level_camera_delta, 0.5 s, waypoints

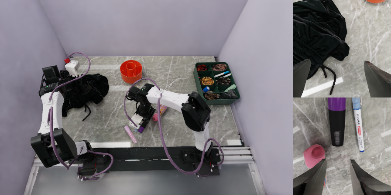R 12 881 390, -8 98 -20, -90 2 44, 40. L -331 739 502, 32 60 74, 94 -12 -31, 86. Camera 956, 2 86 50, 100 -2 0

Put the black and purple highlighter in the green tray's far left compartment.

R501551490502504501512 L500500500500500500500
